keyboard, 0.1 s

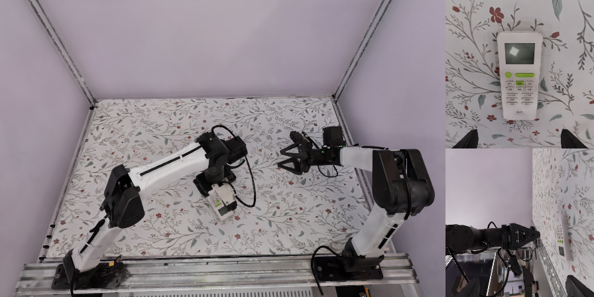R 209 740 449, -100 6 -1, 6 100 -1, 76. L -19 791 361, 1 100 -1, -85 0 -53, 72. Camera 889, 1 83 55, 100 -1 0

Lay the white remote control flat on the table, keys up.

R> d1
